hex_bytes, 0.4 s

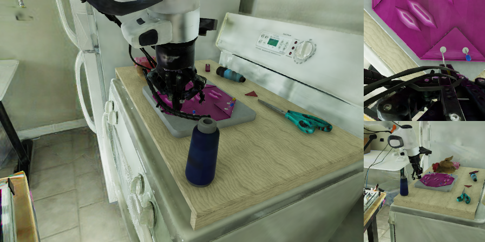R 0 229 441, 6 97 24, 94 2 -33, 6. Camera 348, 2 53 85, 100 -5 0

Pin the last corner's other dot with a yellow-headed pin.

85380A8BB800800800FFB
